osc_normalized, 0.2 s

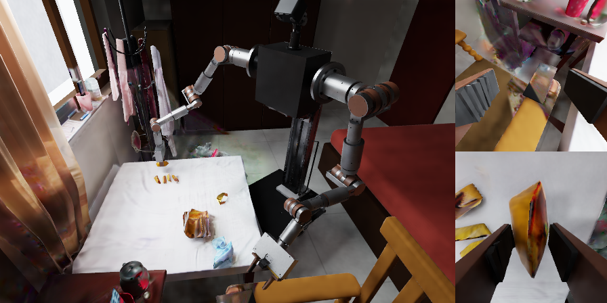R 574 -604 63, 1 0 -100, -54 -84 0, 37. L 665 458 218, 74 0 -67, 0 -100 0, 72. Base. Camera 1049 778 1111, -50 -66 -56, -80 61 0

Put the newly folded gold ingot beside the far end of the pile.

[0.000, -0.006, -0.047, 0.000, 0.000, 0.000, 0.05, 0.000, 0.000, 0.000, 0.000, 0.000, 0.000, -1.00, 0.000, 0.000, 0.000]
